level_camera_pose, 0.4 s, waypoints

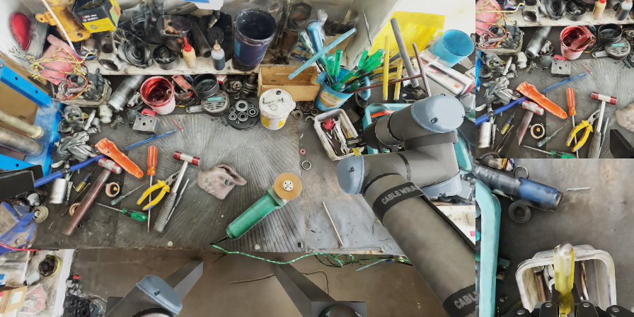R 368 700 250, -3 99 15, -98 -1 -18, 14. L -371 367 88, 2 87 49, 100 -1 -2, 88. Camera 795, -1 96 28, 100 1 0
R592675313497599515402499482014 L407592272502587549600499498088

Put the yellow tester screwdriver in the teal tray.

R627676308492599515424504435000
